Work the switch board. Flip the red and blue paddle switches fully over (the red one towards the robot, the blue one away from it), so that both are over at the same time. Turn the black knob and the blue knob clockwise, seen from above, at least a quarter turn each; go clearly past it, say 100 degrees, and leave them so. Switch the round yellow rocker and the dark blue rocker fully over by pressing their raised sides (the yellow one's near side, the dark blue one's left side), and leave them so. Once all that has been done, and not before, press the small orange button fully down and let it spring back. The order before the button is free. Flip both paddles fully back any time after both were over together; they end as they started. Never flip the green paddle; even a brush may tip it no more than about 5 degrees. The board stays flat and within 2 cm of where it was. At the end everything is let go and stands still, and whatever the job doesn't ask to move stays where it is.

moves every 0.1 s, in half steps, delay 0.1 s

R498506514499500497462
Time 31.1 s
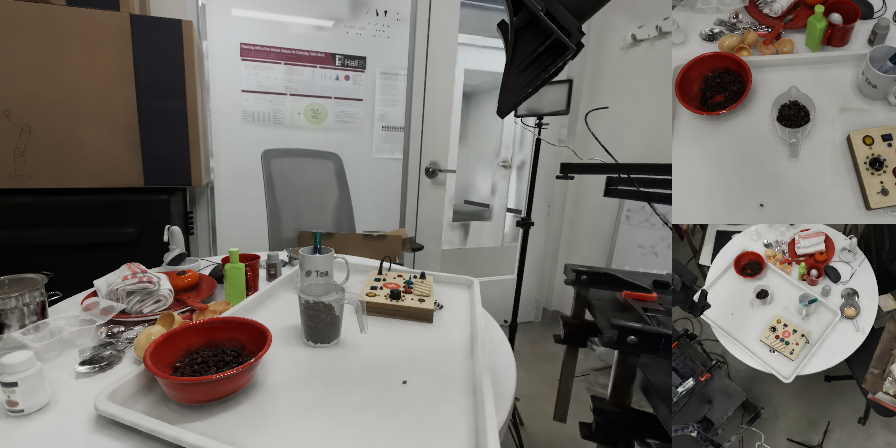C511 R550486359432568529540502591075

R493510528497500492462
R489524548495498487477
R486542562492496479500
R489566566489494473507
R493576563487492472500
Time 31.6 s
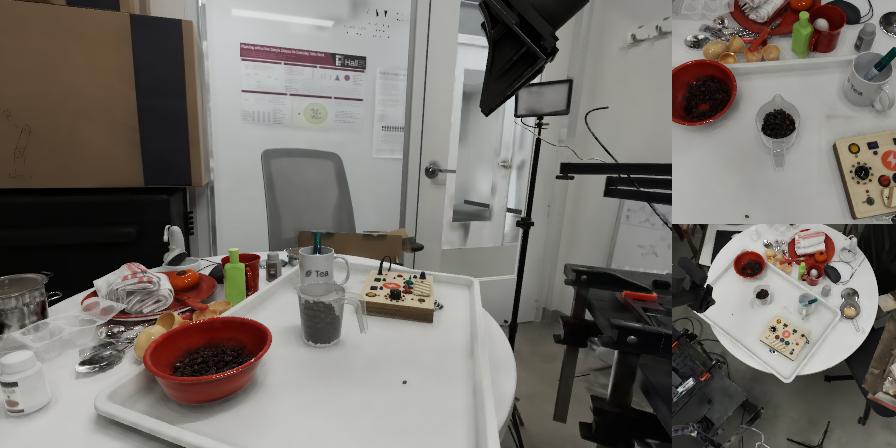C511 R548486368434569531543500590037

R496580556485490471500
R499582553485490471500
R503564532487490476500
R503570530487490476500
R504574535487492476500
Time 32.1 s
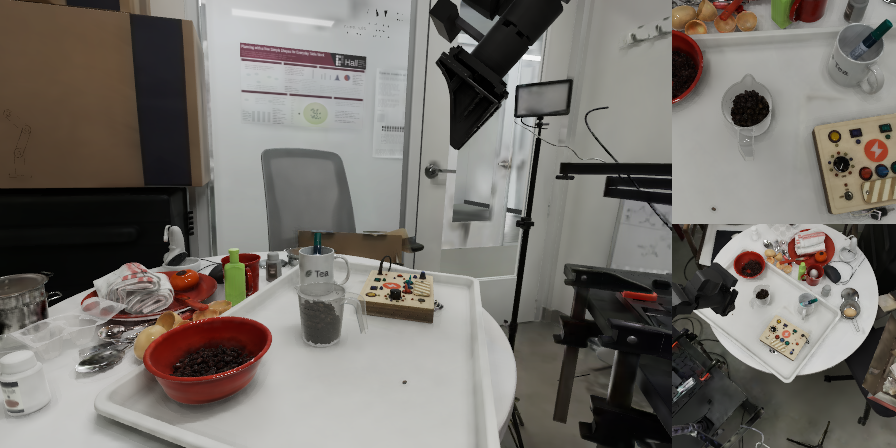C511 R544496381443578527541499591036

R503570532488494479500
R507582537486494478500
R507586537484494477500
R503578537486494478500
R503586537486494478500
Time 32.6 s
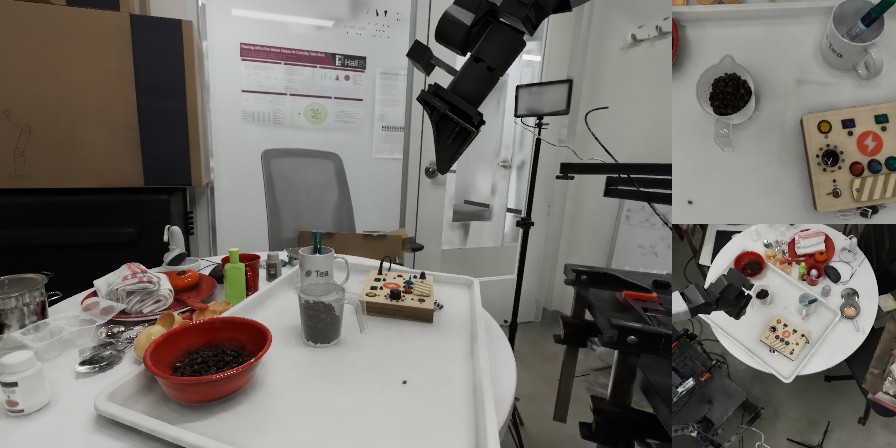C511 R542506390449583523539499592036

R506594534486494478500
R507592532486494478500
R508598535486496478500
R507598537486496478500
R507600537486496478500
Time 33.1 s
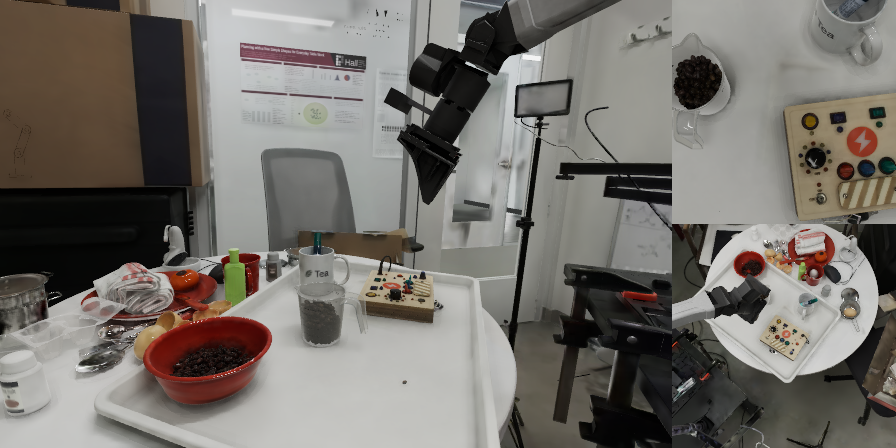C511 R540520399457588519538498592036

R510604536486496478500
R515608534486496478500
R518610533485496475500
R518590522488496479500
R520586518488498479500
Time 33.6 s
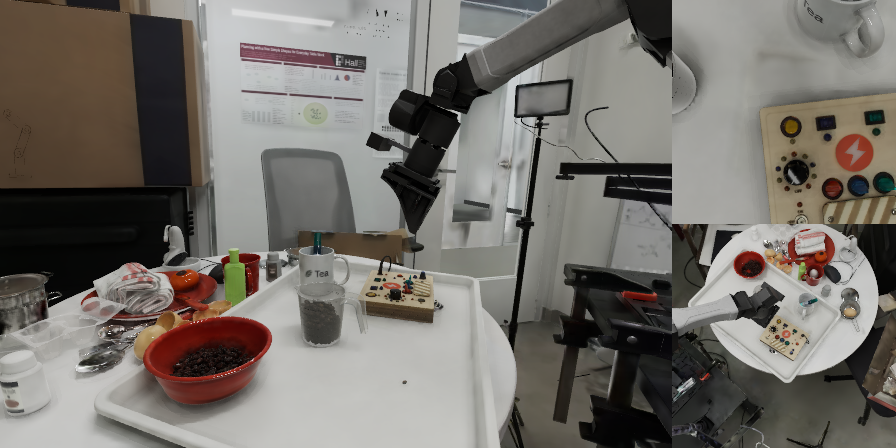C511 R537535408463591516537499593036

R524582514488498479500
R521580517489498481500
R527582513487498481500
R533574505487500481500
R530566501489500481500
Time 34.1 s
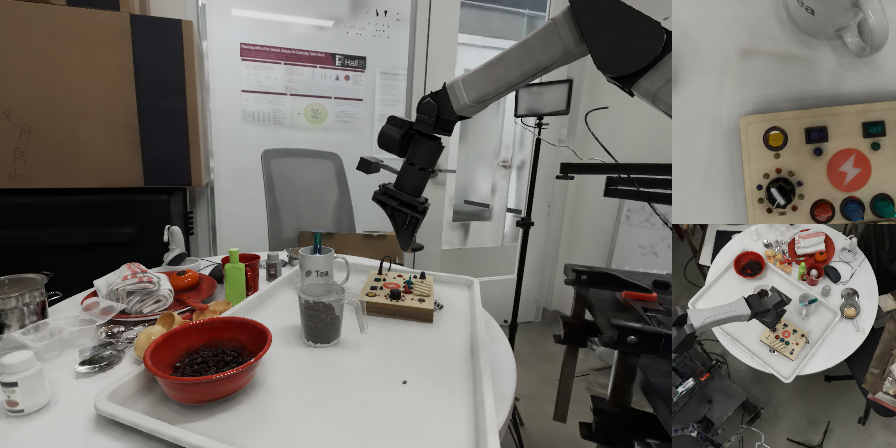C511 R535544413466593514535499594036

R530560497489500481500
R528556498491500482500
R530556497491500482500
R533558496489500481500
R533558496489500481500
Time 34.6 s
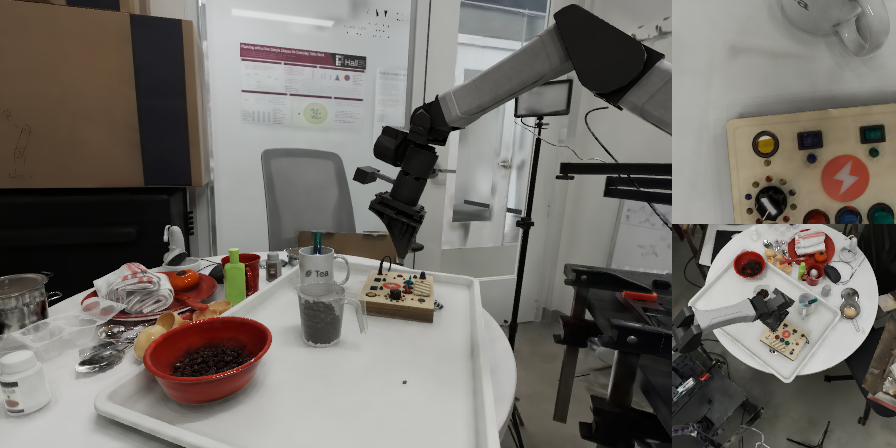C511 R534548416468594513535499594036

R533556496488500483500
R536552490488500483500
R536546488490500484500
R535542488490500484500
R535542488490500484500
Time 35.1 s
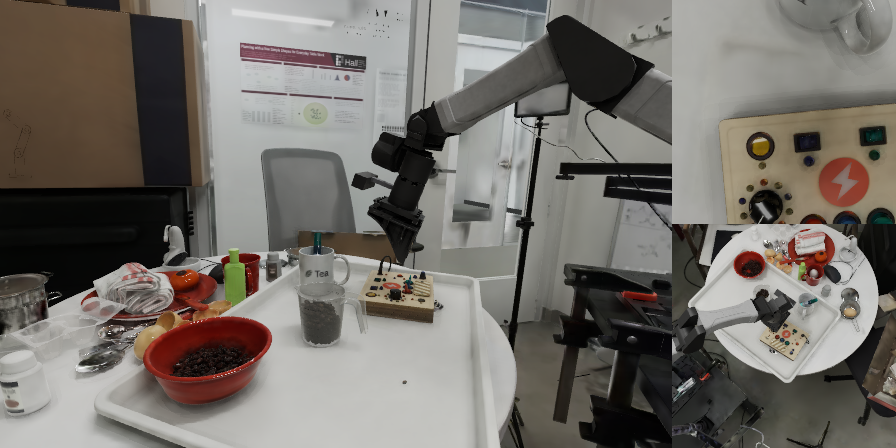C511 R534550416469594512535499594036

R535542488489500486500
R532542489491500487500
R529538489491500487500
R522528491494500490500
R514514493496500494500
hold
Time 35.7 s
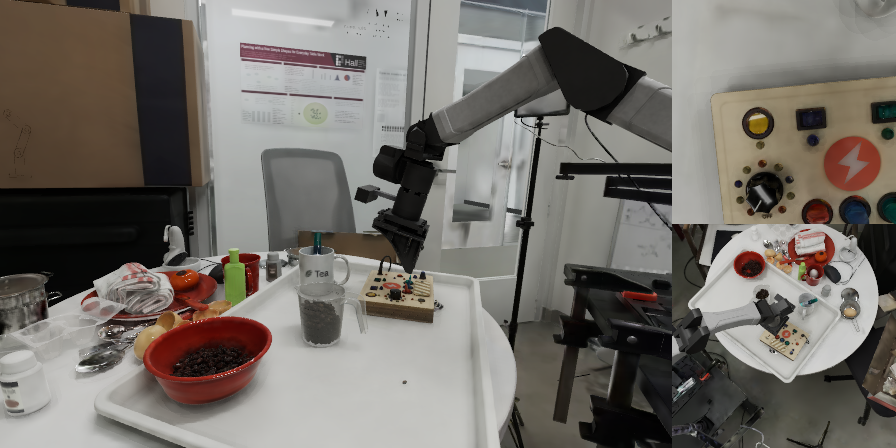C511 R538556415475596508535501594036

R497496501
R497496501
R497496501
R497496501
R497496501
R497496501
R497496501
R497496501
R497496501
R491500500502486505500
R484502501503472508500
R476504504504460511500
R467504504507452514500
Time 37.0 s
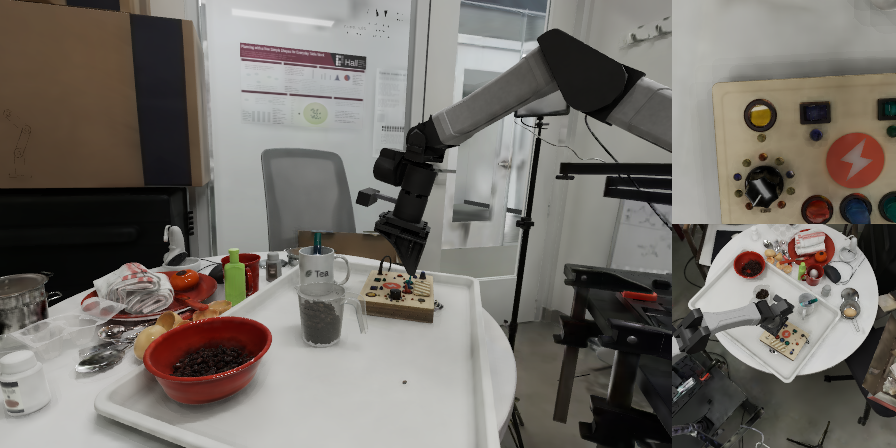C511 R539556415476597507529500596036

R459506503508448517500
R454508503507446519500
R453512500507446519500
R453514498507446519500
R451518497506444520500
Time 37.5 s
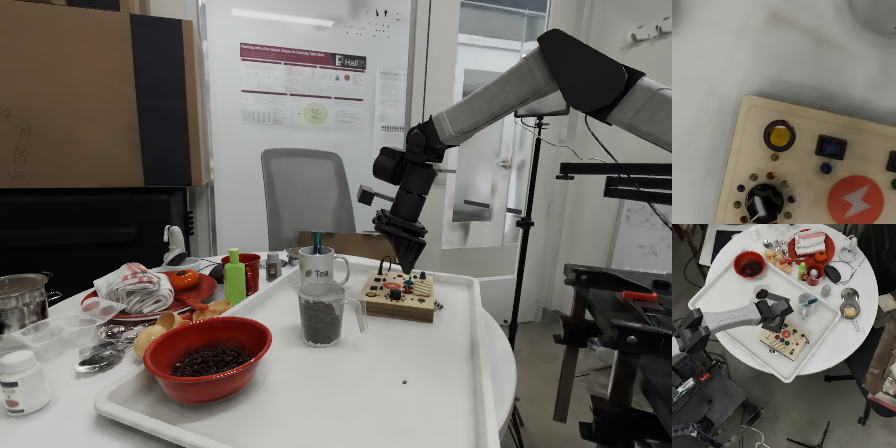C511 R535556417468595504501496600036

R451520497506444520500
R462534491502458514500
R474544485498472508500
R482540487496484505500
R485542484494490504500
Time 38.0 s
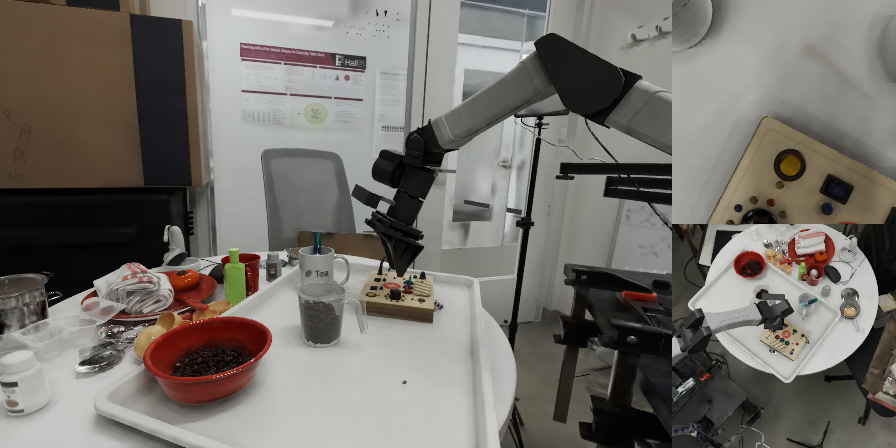C511 R532558417462592499478493597036

R488540483493494501500
R487538485495494502500
R488538483495494502500
R487536485495496502500
R487534485494496504500
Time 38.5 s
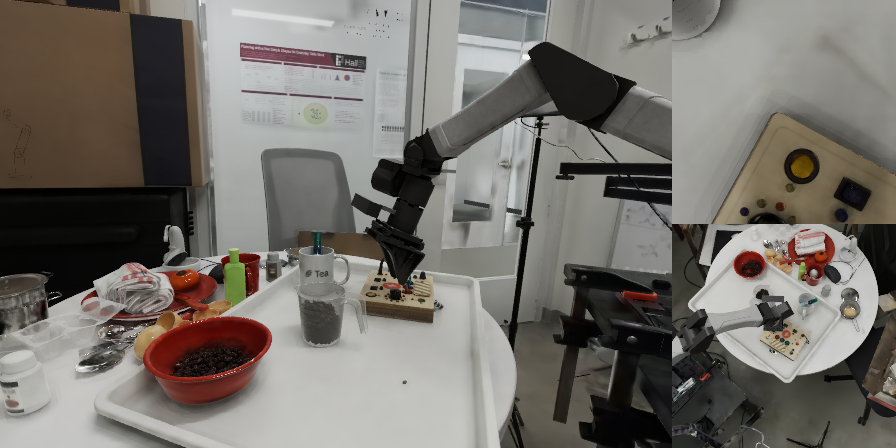C511 R532562417463593496476494597036

R490534484493496501500
R490534484493496501500
R490532484495496502500
R487526485494496504500
R486522487496496505500
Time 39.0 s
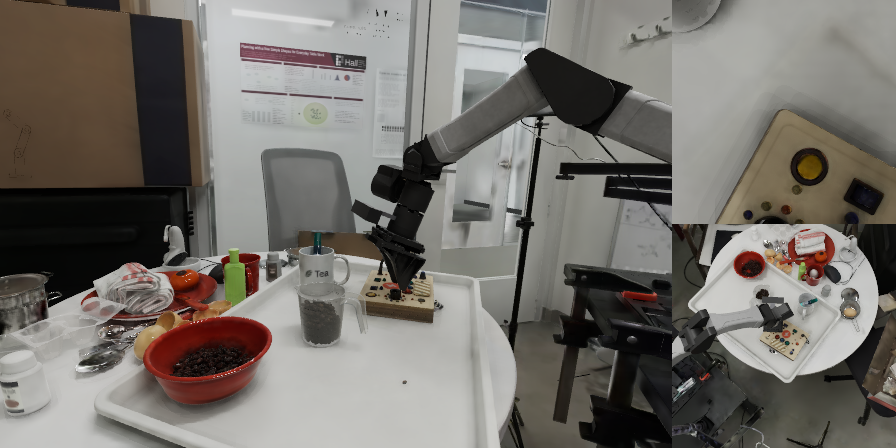C511 R533564416464593495476496597036

R486520487496496505500
R486520487496496505500
R487520485494496504500
R487522485494496504500
R488520488495496502500
R491514491
R491502496
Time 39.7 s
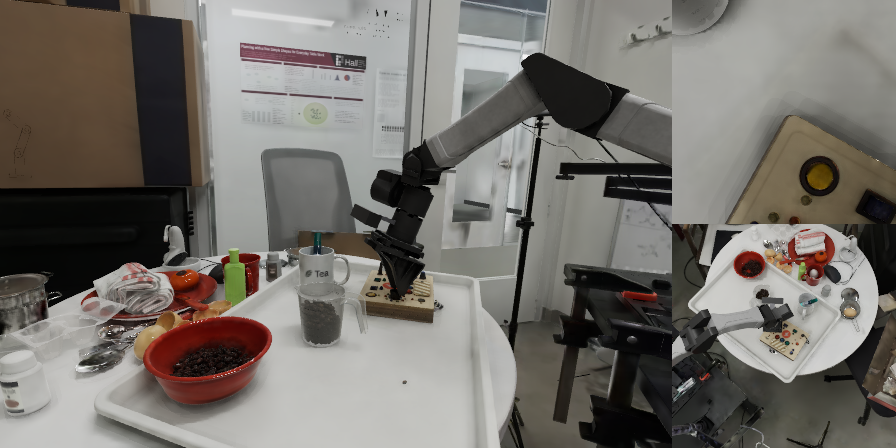C511 R532567414464593492475498597036

R492490503
R494488508
R496488509
R496488509
R497490507
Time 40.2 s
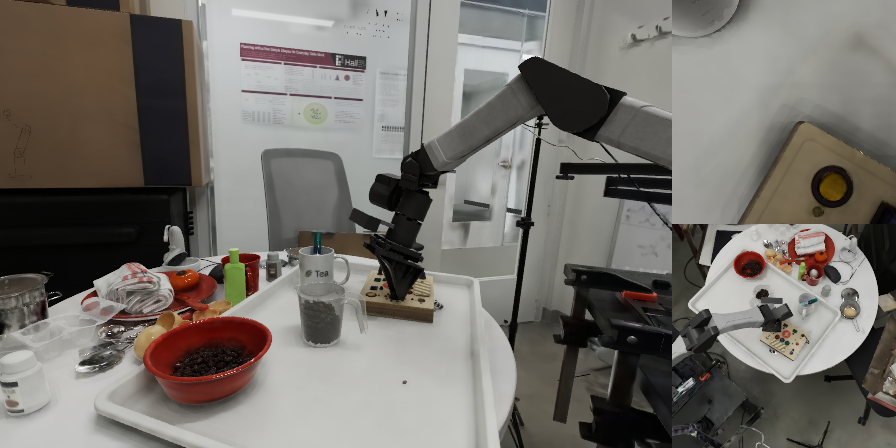C511 R532568413463593491474499597036

R497492505
R500494504
R501494503
R502496501
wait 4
R501498498500500500495
R497500496500500500495
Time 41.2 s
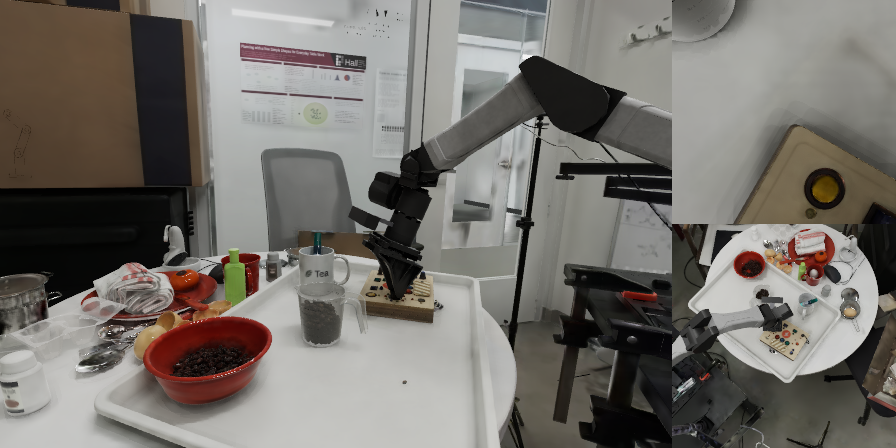C511 R531568414463592492474498597034

R499500497500500500495
R499500497500500500495
R499500497500500500495
R498500499502500501495
R501506498500514496495
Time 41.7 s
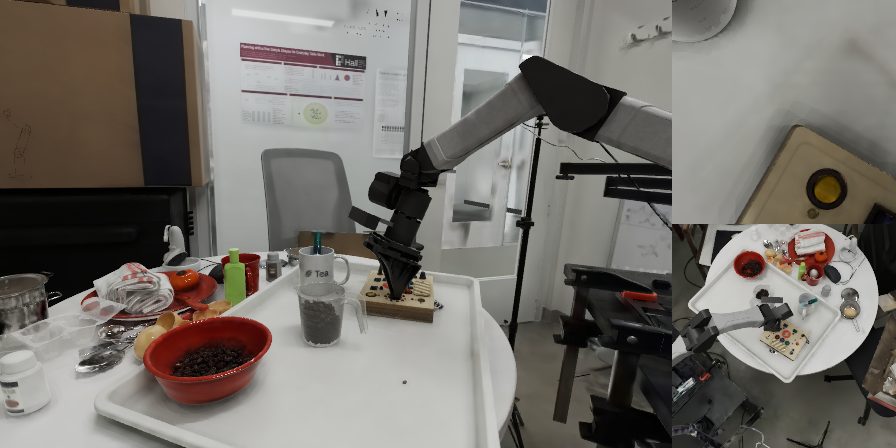C511 R531568414463592491474499597023

R504512497500528491495
R504512497500530491495
R504512497501538489495
R504512497501546489507
R503512499501552489500
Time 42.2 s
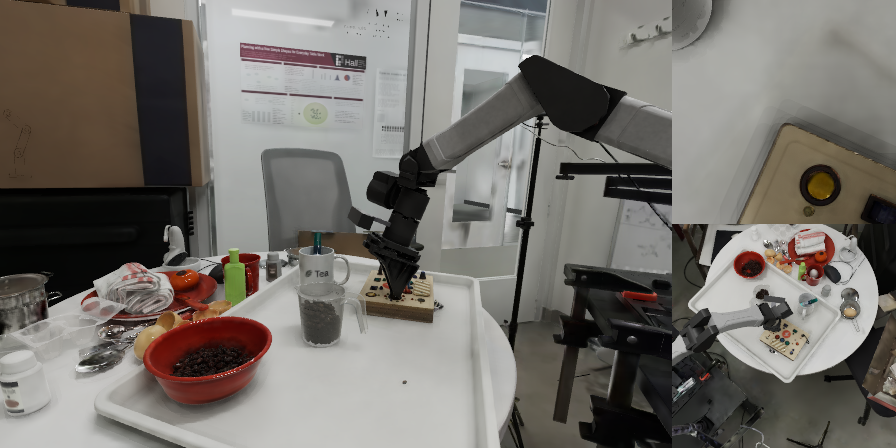C511 R531568414465593496487500599022

R504512497500556491500
R503510499499558493500
R504512500499560493500
R505512498498560495500
R505512498498560495500
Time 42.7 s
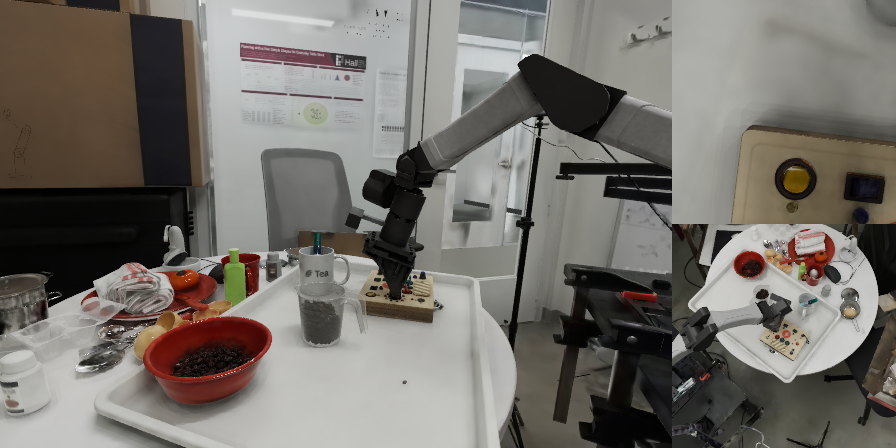C511 R531568414469595506517500598022

R505512498498560495500
R505512498497562496500
R505512498497562496500
R505512498497562496500
R505512498498560499500
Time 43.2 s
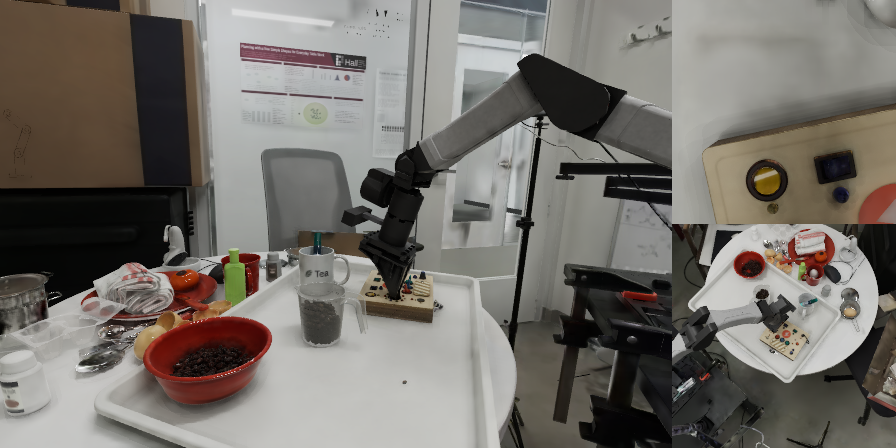C511 R531568414473595514549501587022

R505512498498560499500
R505512498498560499500
R505512498498562499500
R505512498498562499500
R506512496500562500500
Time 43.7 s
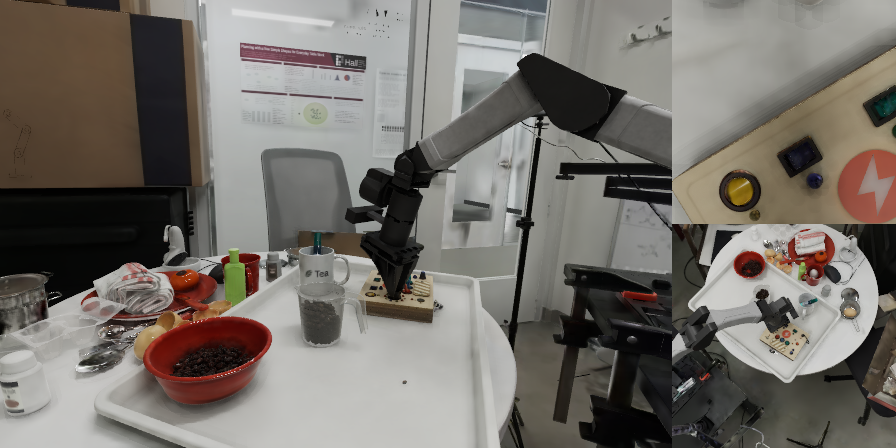C511 R531568414479595521574502567022

R507512499500562500500
R508512497500562500500
R508512497500562500500
R508512497503562499500
R508510497503562499500
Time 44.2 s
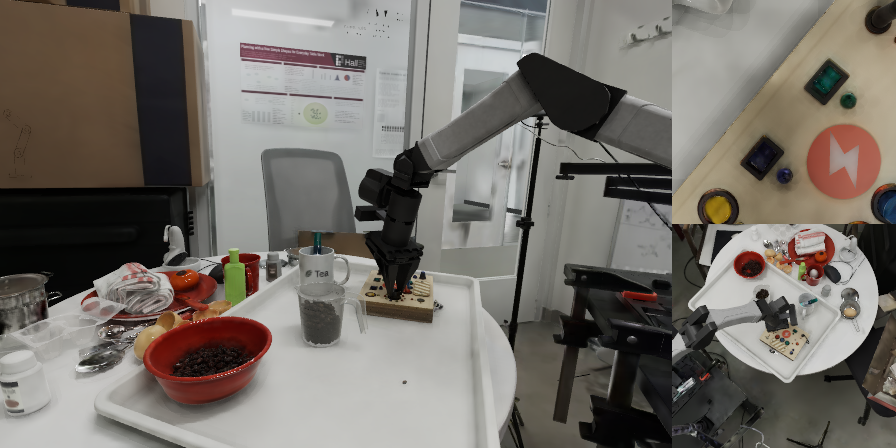C511 R531568414486595527592502539022

R508512497504562500500
R507508499506562501500
R505504498506562501500
R504502500511562501500
R504502500513562500500
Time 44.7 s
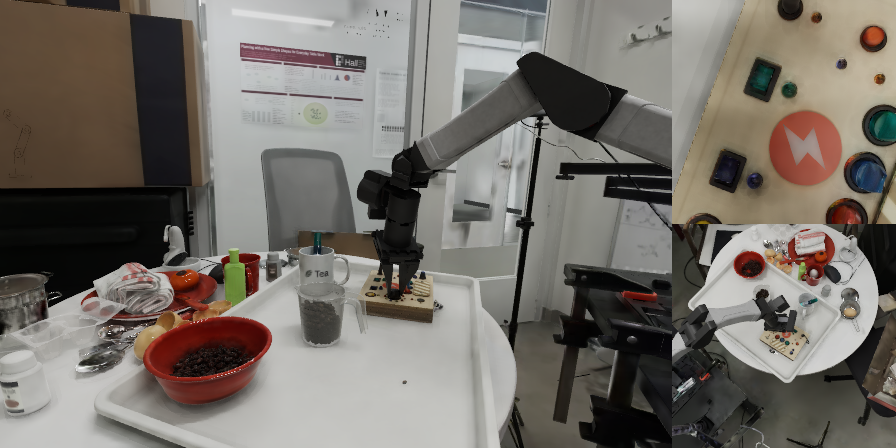C511 R531568414496594533600503506022

R504502500512546499500
R504502500507530499500
R504502500504518500500
R504502500503512499500
R504502500503510499500
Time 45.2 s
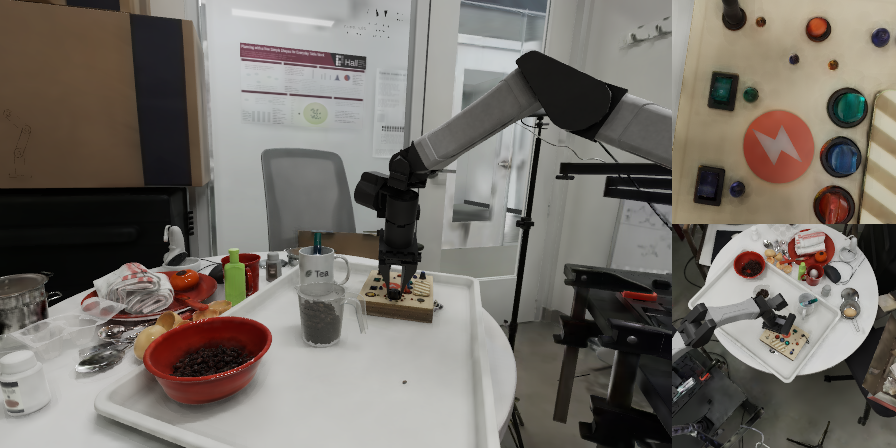C511 R531568414502593537599503487021

R504502500503508499500
R504502500503506499500
R504502500
R504502500
R504502500
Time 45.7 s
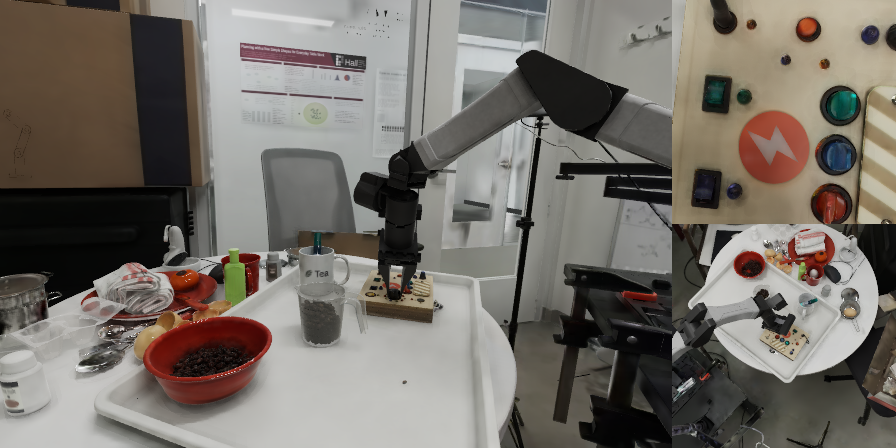C511 R531568414504593538598503483021

R504502500
R504502500
hold
R504502497499498497516
R502502496499498497516
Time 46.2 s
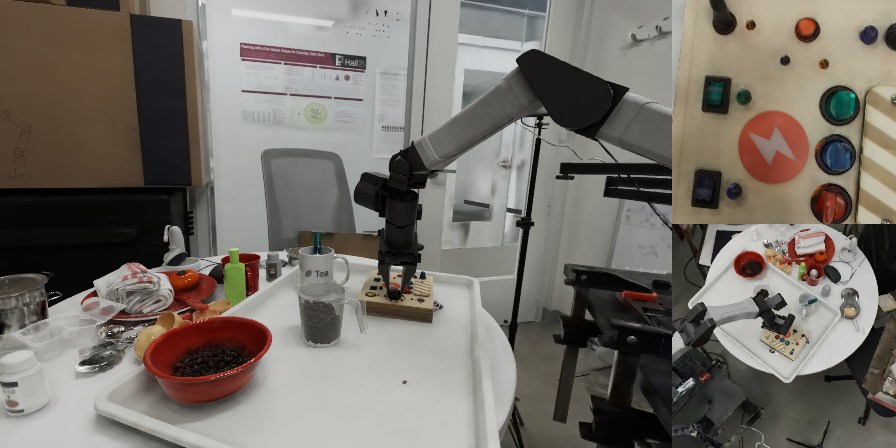C511 R531568414504592538598503483024

R501500498498498499509
hold
hold
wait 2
R491474505498484504500
R483450512499468506500
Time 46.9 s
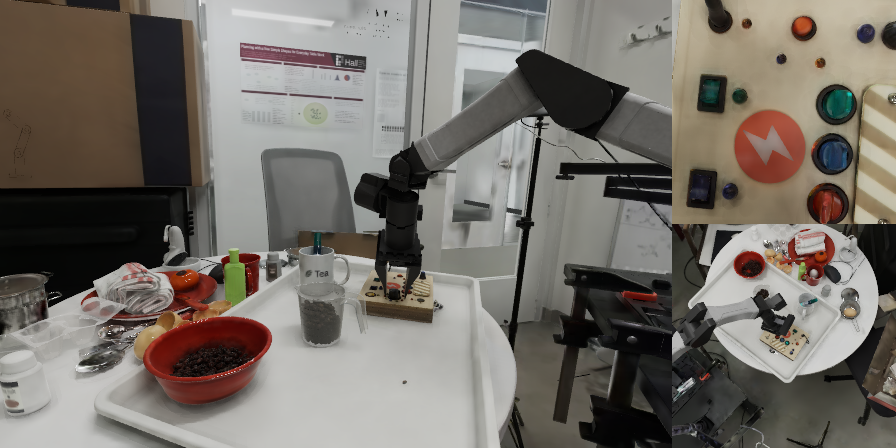C511 R531568414504592538599502483036

R473426516502454510500
R465402523507448514500
R462404529508446515500
R463416531510446516500
R464440529512446512500
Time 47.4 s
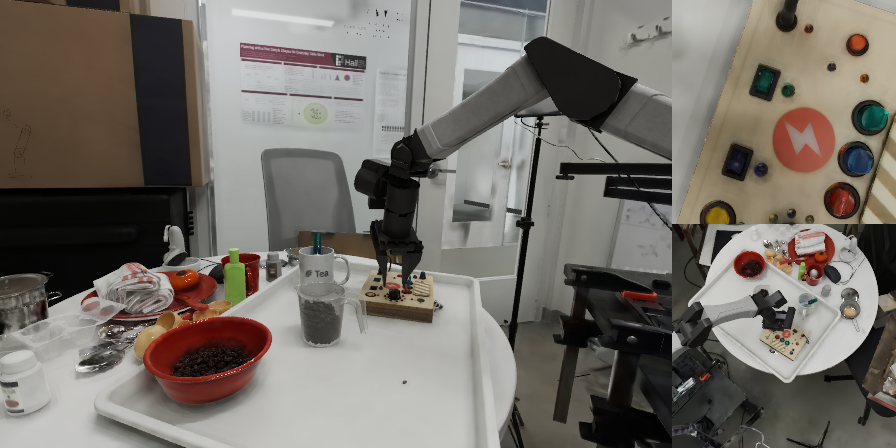C511 R530561414495593537600502509036

R463458527513444510500
R462464524514444509500
R458464524515444509500
R456462523517444510500
R454462523516442512500
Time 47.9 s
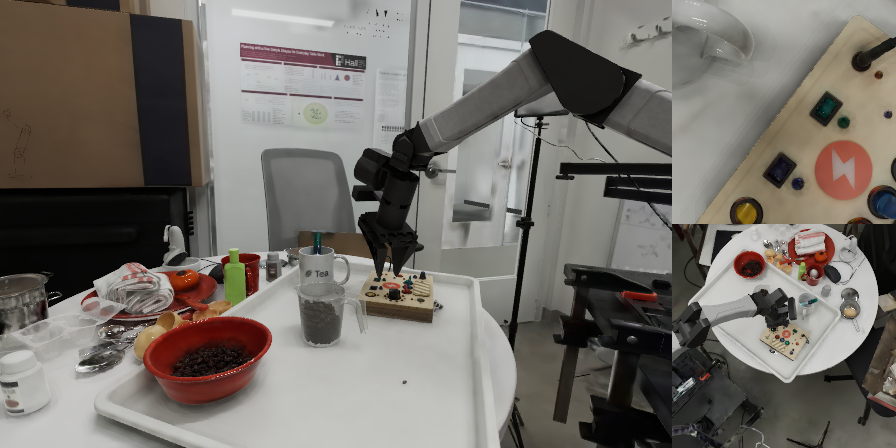C511 R526559416483592537592501540036

R452462522516442512500
R453462520516442512500
R453464520516442512500
R453464520517442515500
R454472518516442514500
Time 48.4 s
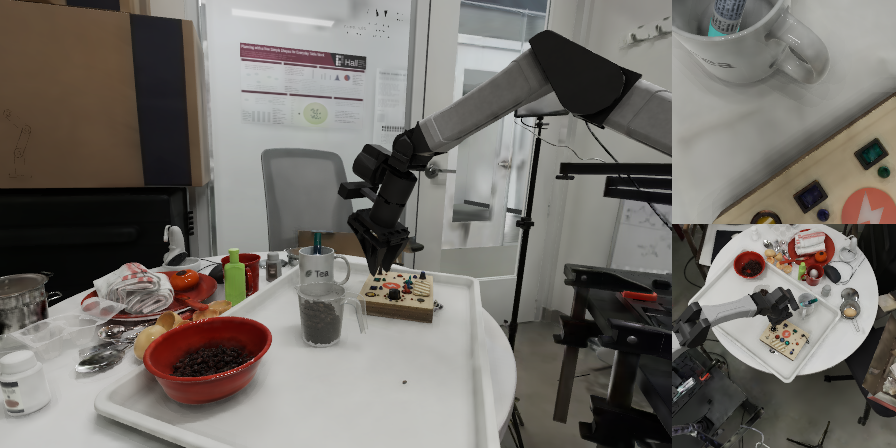C511 R522557418470589534574499568036

R457480517515442516500
R468500511510446511500
R478516509505454509500
R488526507502466505500
R497536505499478502500
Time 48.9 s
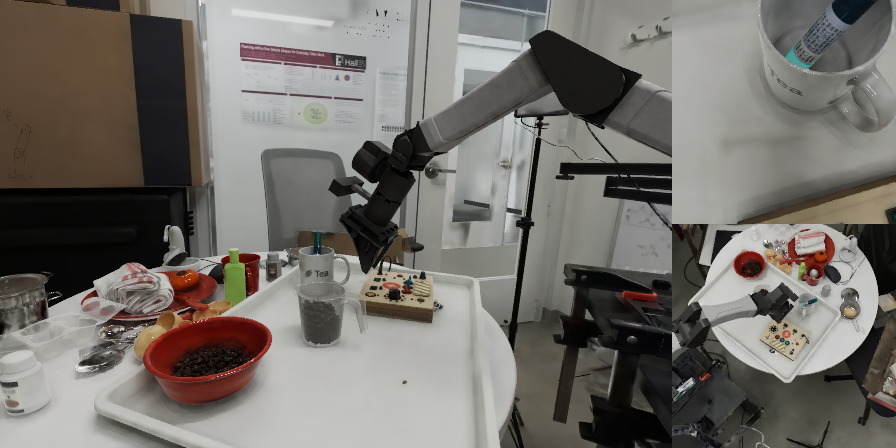C511 R518556418457586527550498587036

R500542504497488501500
R501548503496492500500
R502546501496496500500
R502544501
R501542503496498500500
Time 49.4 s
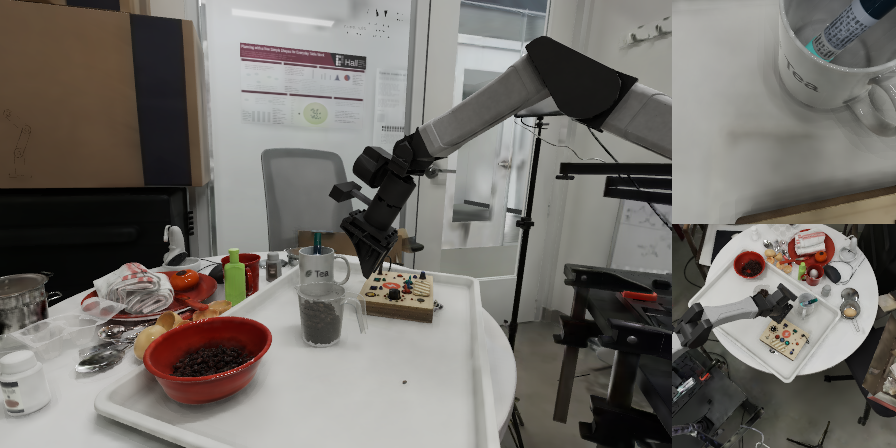C511 R518559418457587524544497590036

R501540503
R504544502
R504540502
R501536503
R501534503
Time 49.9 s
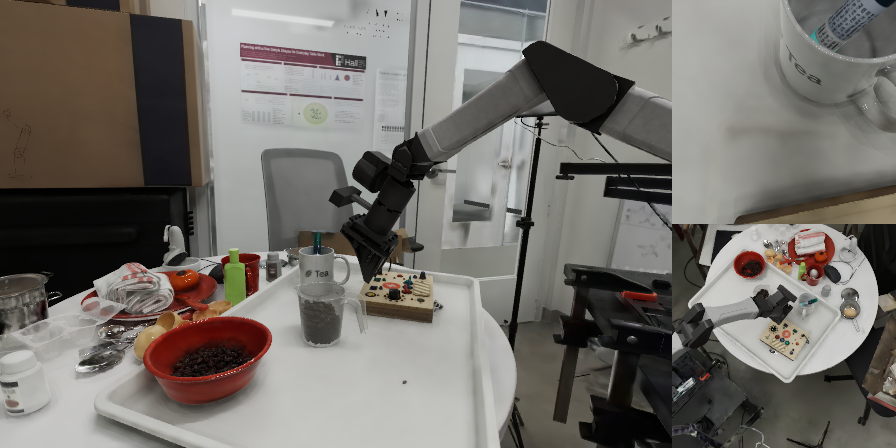C511 R518561417457587523544498590036

R504534502
R504536502
R504536500
R505536498494498499500
R505536498494498499500
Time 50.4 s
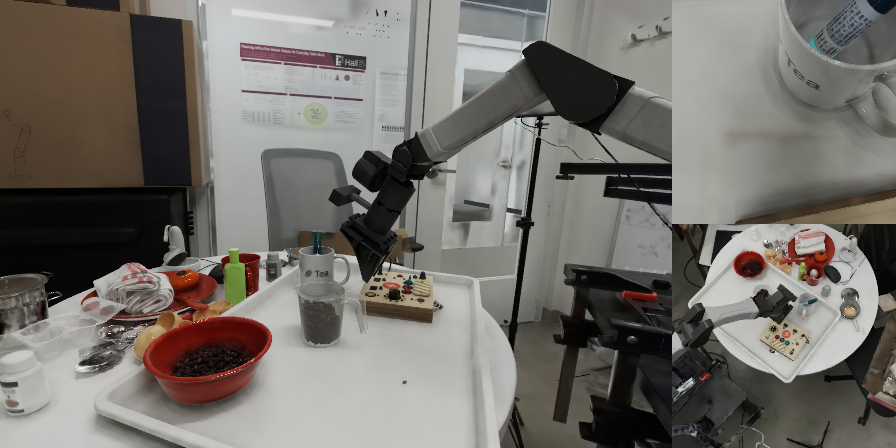C511 R518561418456587523544498590036

R507532499
R504518502
R497500505
R493490506
R491490505
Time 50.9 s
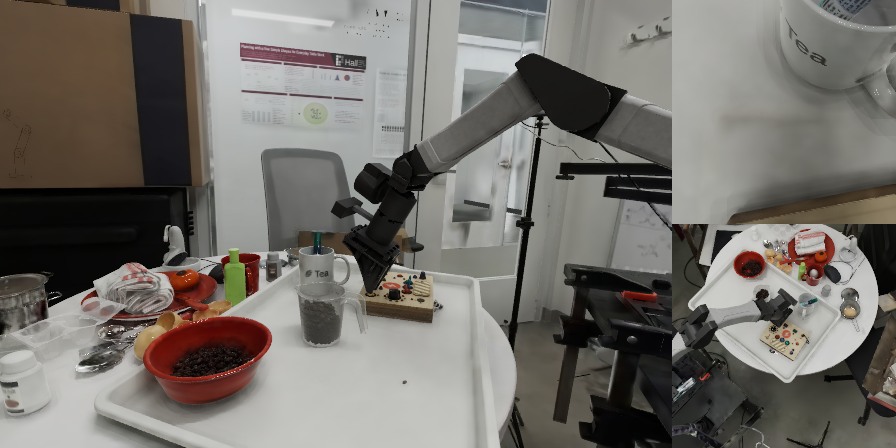C511 R519566417458588520543500590036

R493490506
R493490506
R494492504
R497496501
hold
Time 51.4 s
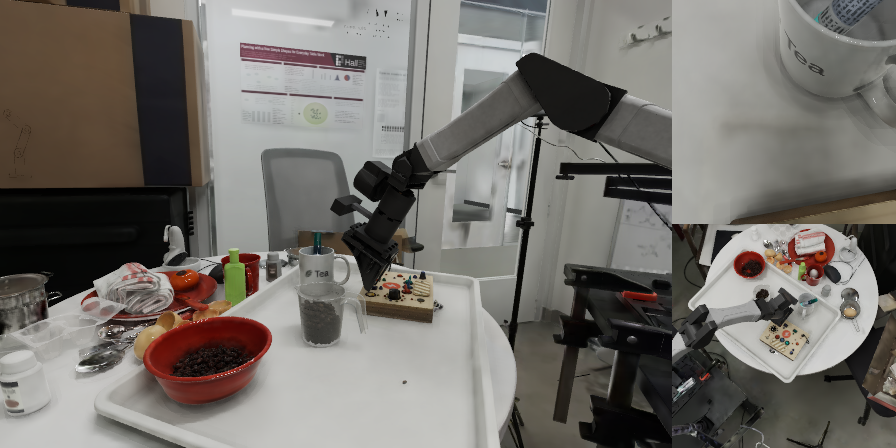C511 R519565418457588521543500590036

hold
hold
R501502498501500498464
R501502498501500498464
R503504499501500498479
R503506499
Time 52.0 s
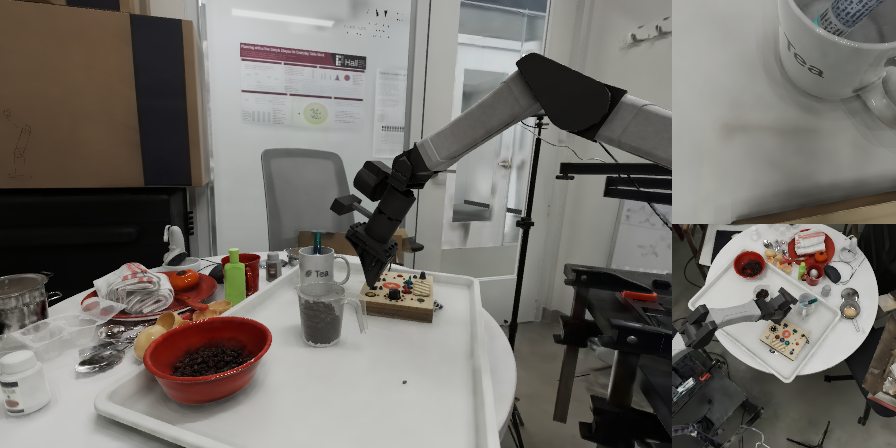C511 R518565418456588521543500590000

R506516496499500497500
R508526493497500496500
R511534490496500494500
R515546487493500492500
R519554483492500489500
R519554483492500489500
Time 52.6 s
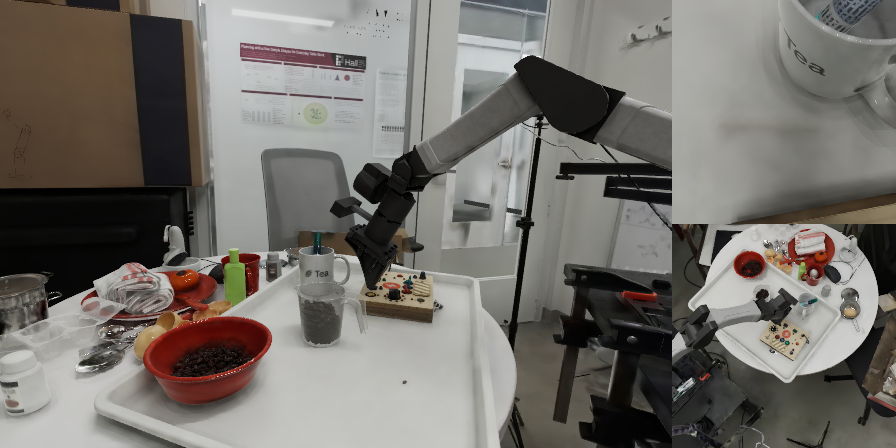C511 R519568417457588520543500590000

R518546484494500490500
R522554482492500489500
R522554482492500489500
R521552483492500489500
R507508494497500496500
R493464506505500504500
R488438512507498508500
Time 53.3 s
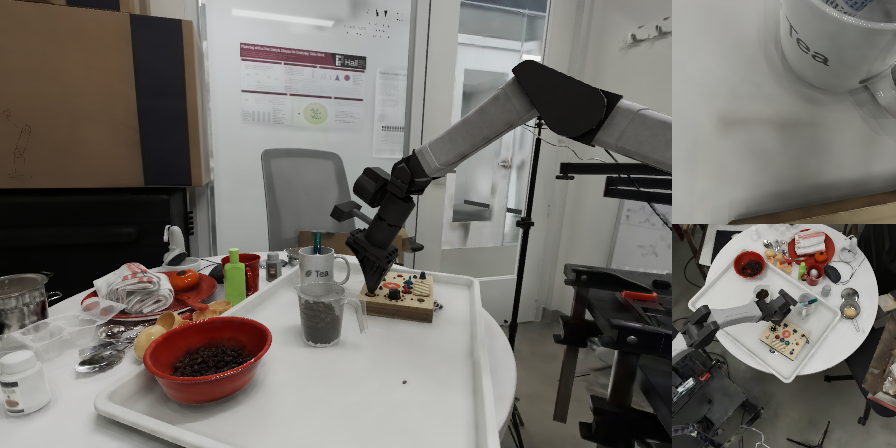C511 R519568417457588520543500590000

R481410517512496512500
R483412523514492513500
R484416525514488513500
R487422536514486518500
R496432547513486519500
R503444555510484520500
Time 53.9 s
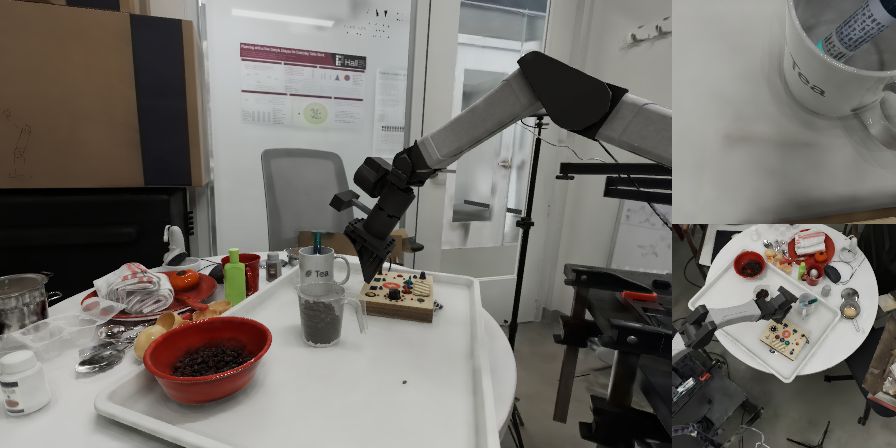C511 R517563420452585521538498593000

R505450555510484520500
R502466538508484515500
R497480521506484511500
R491482505505488509500
R493492497502492505500
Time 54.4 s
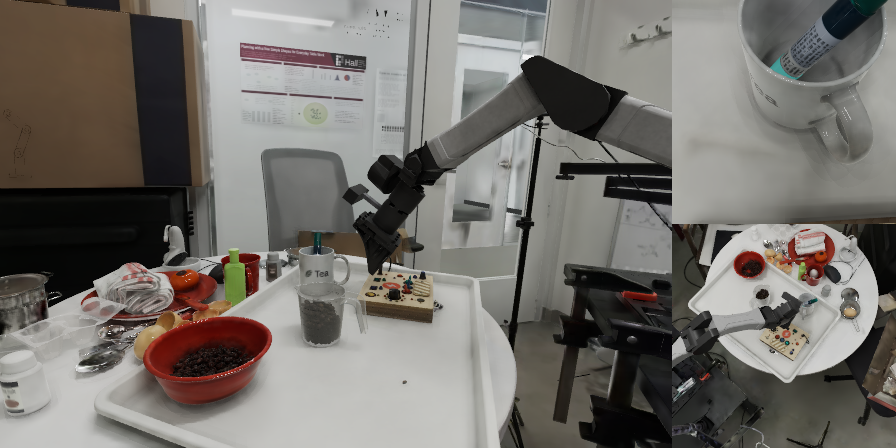C511 R520561428445581520531497595000

R496502494499494502500
R502510492
R502510490
R505516489495498497500
R506522487495498497500
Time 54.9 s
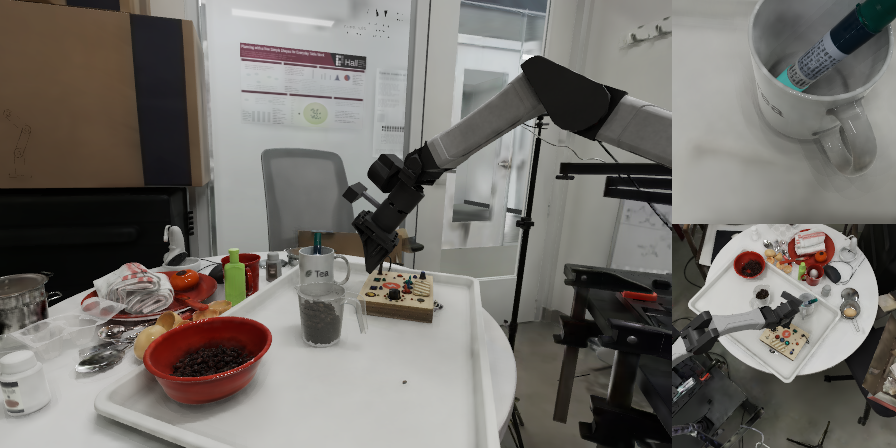C511 R518561428443580520529497596000

R508522488495500497500
R508526488494500495500
R509530486494500495500
R509530486494500495500
R509528486494500495500
R508524488495500496500
R508520488495500497500
R508520488495500497500
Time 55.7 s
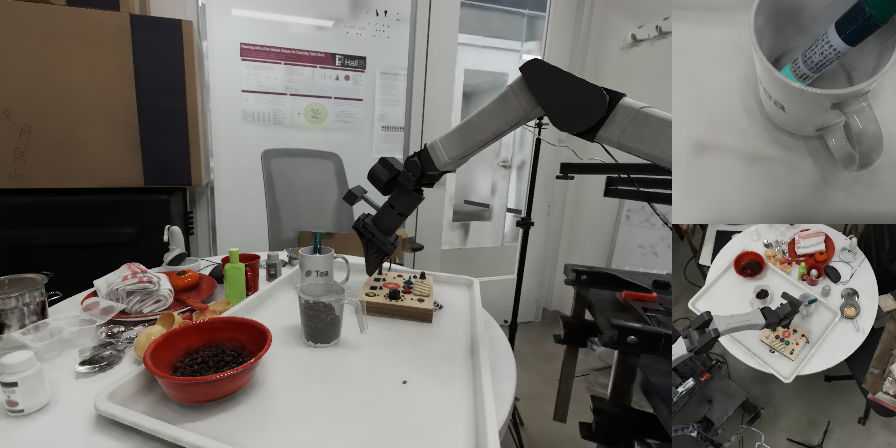C511 R519562428443580519528497596000

R508520488495500496500
R508520488495500497500
R508520488495500497500
R507520490
R506516492
R503510495
R502502496
hold
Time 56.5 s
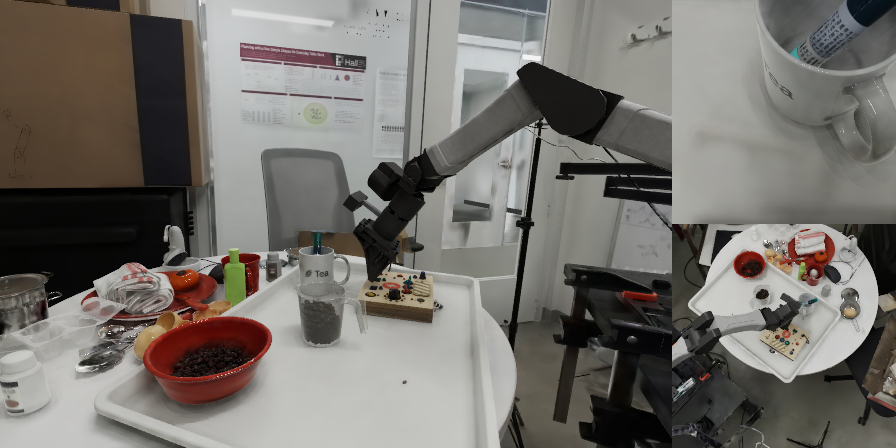C511 R520565426444581517528499596000

hold
R500496500
R499496502
R500500500
R500502500500500500500
R504510497499500497500
R504516497
R505526494497500496500
R509536491495500496500
R510542489494500493500
R511544490494500493500
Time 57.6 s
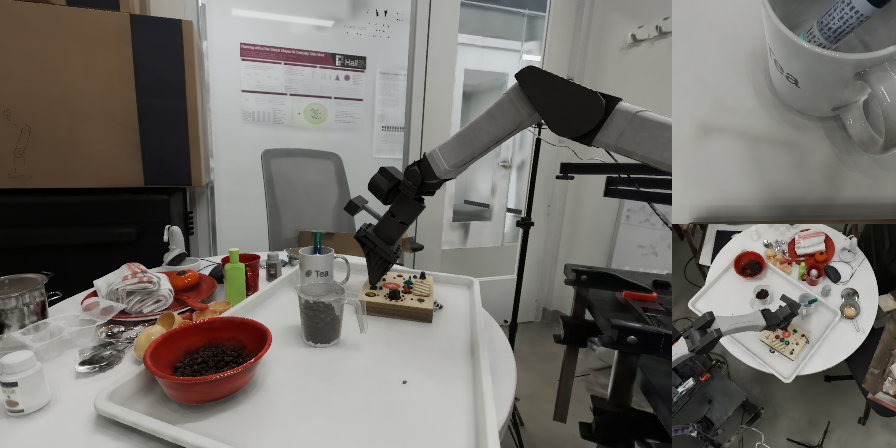C511 R520568425445582515528500596000

R513546491494500493500
R515552487494500490500
R515552487494500490500
R515552487494500490500
R504508500501500498500
R492464512507500503500
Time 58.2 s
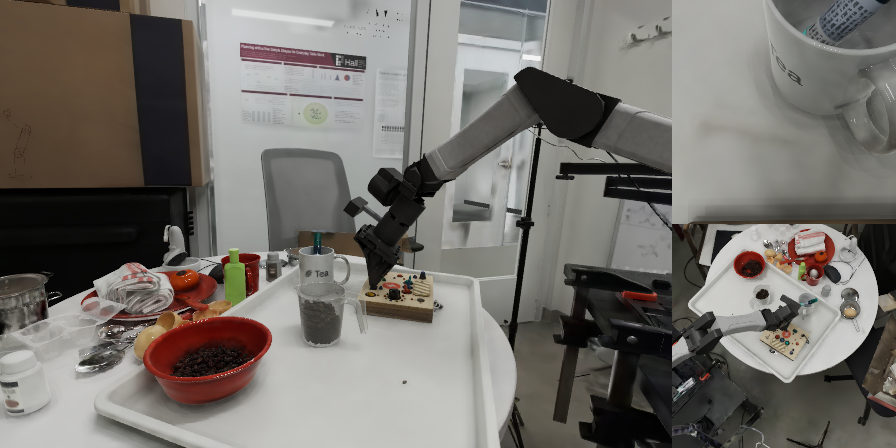C511 R520568425445582515528501596000

R484436519510500507500
R479410526515500511500
R484404524514500509500
R492400523513500506500
R511400519512500499500
R530406512509502491500
R548424505504502482500
R565444502501502474500
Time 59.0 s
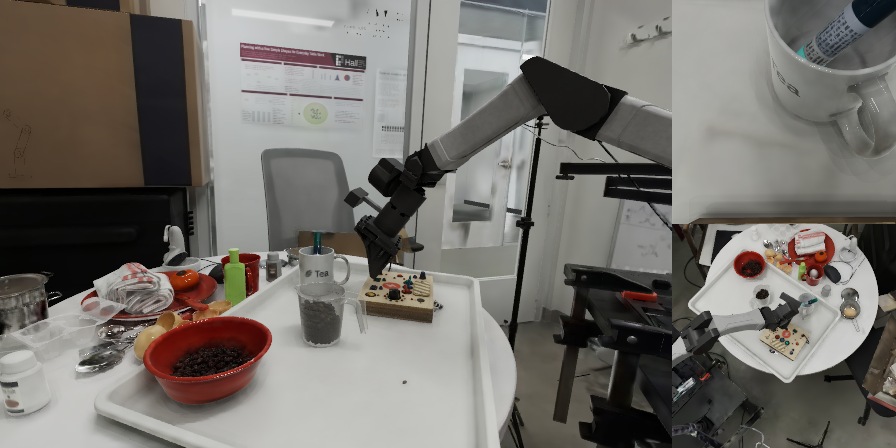C511 R521562425446582516527500596000

R562470500499502475500
R555484501499502478500
R534476507502502486500
R524484509504500491500
R521490508503500493500
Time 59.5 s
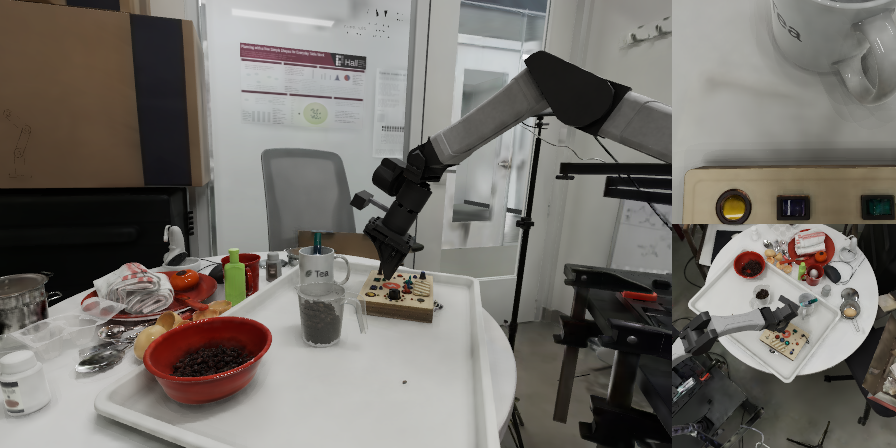C511 R528563423455588512527501596000

R518496509503500493500
R518496509502502492500
R519500507502502492500
R520506505500502491500
R522510506501502489500
R522514504501502489500
R522516504501502489500
R522514504500502491500
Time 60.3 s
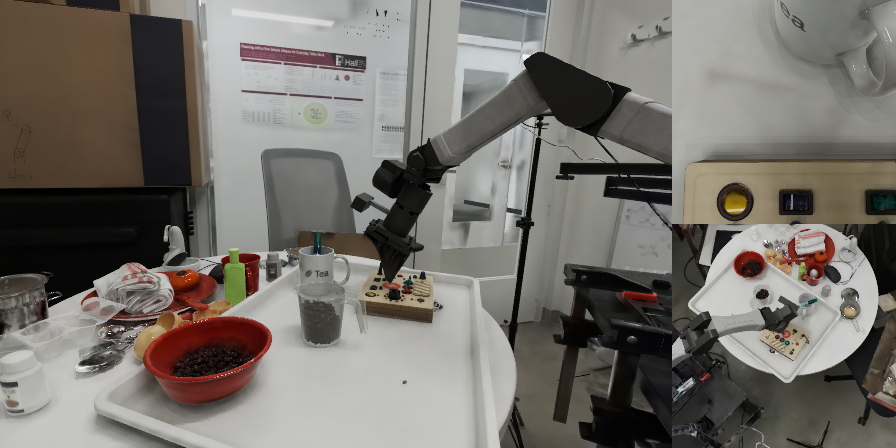C511 R529564422456589511527501596000

R521514503500502491500
R521512503500502491500
R520512505500502491500
R520512505500502491500
R520510505500502491500
R519506507502502492500
